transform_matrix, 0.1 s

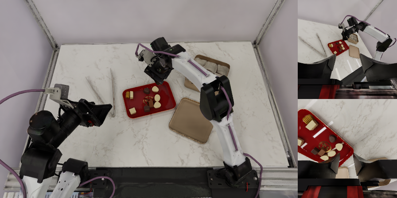R 450 -19 80, 28 33 -90, 85 -52 8, 47. L 183 194 311, 85 -51 -13, -38 -77 50, 87. Camera -169 7 955, 50 3 -86, 0 -100 -3
right matrix: 0.443 0.850 0.285 0.450 0.788 -0.520 0.328 -0.019 0.427 0.079 -0.901 0.080; gripper: 0.047
left matrix: 0.357 -0.384 0.852 0.183 0.377 -0.775 -0.507 0.194 0.855 0.502 -0.132 0.311; gripper: 0.087

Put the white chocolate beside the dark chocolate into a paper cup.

right matrix: 0.392 0.894 0.218 0.441 0.807 -0.448 0.384 0.000 0.441 0.025 -0.897 0.065
left matrix: 0.356 -0.385 0.852 0.183 0.377 -0.775 -0.507 0.194 0.855 0.502 -0.131 0.312
